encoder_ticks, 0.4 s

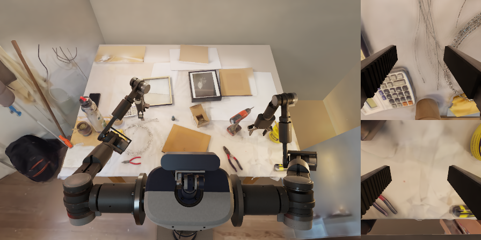R joints -57 62 89 -102 34 135 11, 456 -426 106, -3 0 -100, -1 -100 0, 75. L joints -139 -91 127 -63 -27 104 56, 622 289 56, 0 1 -100, -100 0 0, 63. Camera -165 15 1293, 52 2 -85, 1 -100 -1
1401,2758,3057,884,2439,3583,2171,75,468,1011,3488,1335,1743,3236,2690,63

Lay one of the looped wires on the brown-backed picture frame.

1401,2758,3057,884,2439,3583,2171,75,467,1012,3491,1348,1741,3226,2707,19
